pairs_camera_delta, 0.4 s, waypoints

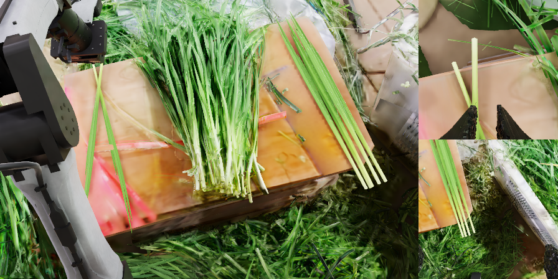R 317 -83 428, 10 -3 99, 99 -2 -10, 94. L -230 -168 807, 12 19 97, 99 -4 -11, 18. Camera 688, -10 -44 -89

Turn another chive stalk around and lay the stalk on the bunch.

R: position x=+0 y=+0 z=+0 | L: position x=-7 y=+6 z=+15 rotation rx=-0.5 ry=-0.6 rz=+0.2 grip=+1
